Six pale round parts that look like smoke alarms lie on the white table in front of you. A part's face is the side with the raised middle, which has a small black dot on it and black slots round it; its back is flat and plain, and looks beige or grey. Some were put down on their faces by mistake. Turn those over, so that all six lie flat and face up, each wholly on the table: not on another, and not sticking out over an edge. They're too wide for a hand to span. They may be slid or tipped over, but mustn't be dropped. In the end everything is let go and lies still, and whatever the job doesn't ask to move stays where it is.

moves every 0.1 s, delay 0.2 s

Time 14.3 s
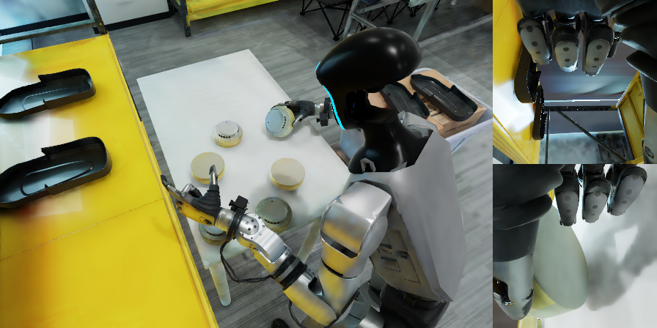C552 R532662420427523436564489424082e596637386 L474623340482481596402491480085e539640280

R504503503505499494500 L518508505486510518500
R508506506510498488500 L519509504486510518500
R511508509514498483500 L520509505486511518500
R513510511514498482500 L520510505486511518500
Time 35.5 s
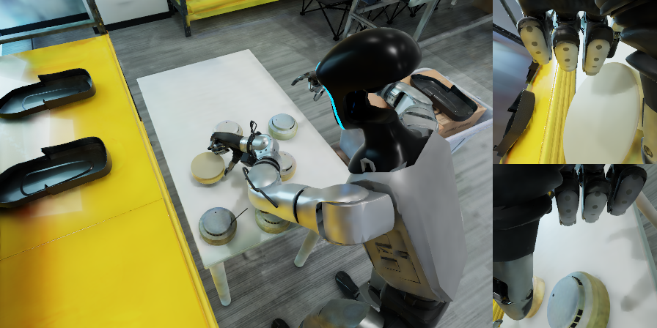C552 R549646433436555446558489419082e608621391 L481662380436565459445499584084e513622329

L494505492
L495505494
L497505495
L499504496499500499479
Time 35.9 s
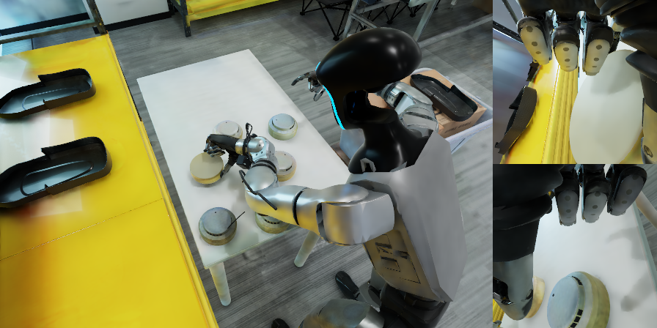C552 R549646433436555446558489419082e608621391 L478663378436565459445499583084e511622328

L501504497499500499479
L501504498499500499484
L501504498499500499484
L501504498499500499485
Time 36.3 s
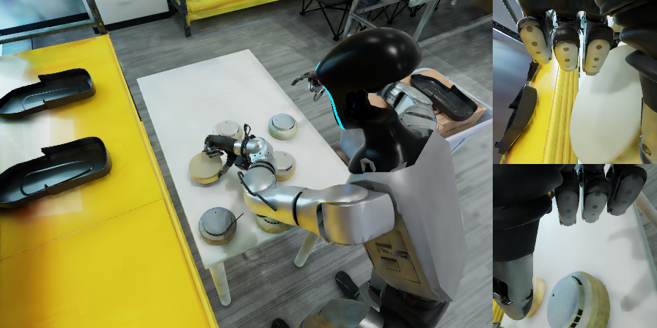C552 R549646433436555446558489419082e608621391 L478663378436565459445499584082e511622327

L501504498
L501504498
L501504498
L501503498
L501503498
L502503498
L502503498
L501503498
L501503499
L501503499
L501503498
L502502499
L501502498
L501493498503498493490
L501483498507496488490
L501480499510495483490
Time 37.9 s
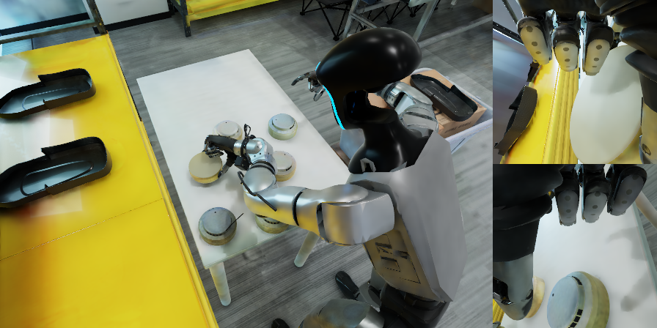C552 R549646433436555446558489419082e608621391 L478663378437566460445499584082e510621326

L502478504514495482490
L502478508516495482490
L501479508516494481490
L501482507516493481490
